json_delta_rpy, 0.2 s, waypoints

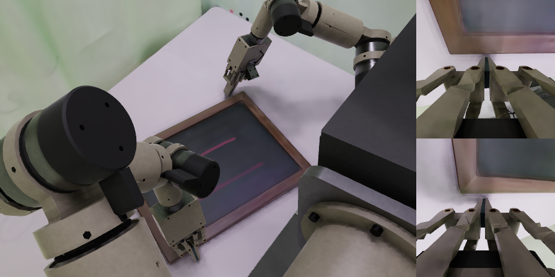R 464 -212 23, 21 23 -95, 22 94 27, 0. L 244 194 23, -25 2 -97, -30 -95 6, 0. Camera 43 396 861, 36 -44 -82, -78 -63 0

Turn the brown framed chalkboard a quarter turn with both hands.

{"right": {"position": {"x": -10.2, "y": -5.7, "z": 0.2}, "rotation": {"roll": -2.1, "pitch": 1.7, "yaw": 1.5}}, "left": {"position": {"x": 12.0, "y": 6.7, "z": 0.2}, "rotation": {"roll": 0.7, "pitch": -1.3, "yaw": 0.5}}}
